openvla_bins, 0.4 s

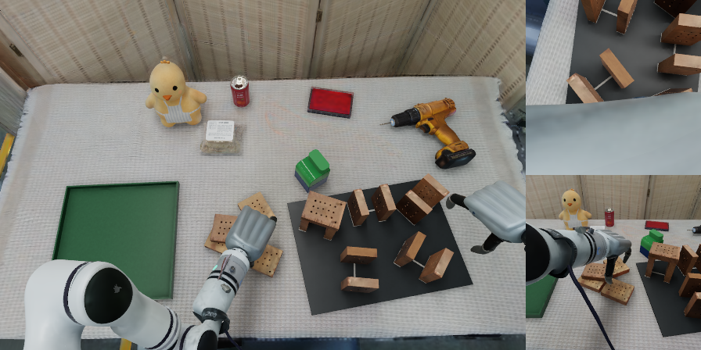R 401 102 716, -31 48 82, -29 -87 40, 82, tips -23 77 140, -28 147 150, -37 81 95, -41 87 70, -53 92 57. L -9 156 824, 15 43 89, 44 -83 33, 84, tips 0 75 139, 12 149 148, 23 82 97, 37 84 82, 59 86 88. Camera 902, -2 -41 -91

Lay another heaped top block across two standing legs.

128 128 128 128 128 128 216 128 128 128 128 128 128 128 128 128 128 128 128 128 128 128 121 138 140 130 112 128 222 128 128 128 128 128 128 128 128 128 128 128 128 128 128 128
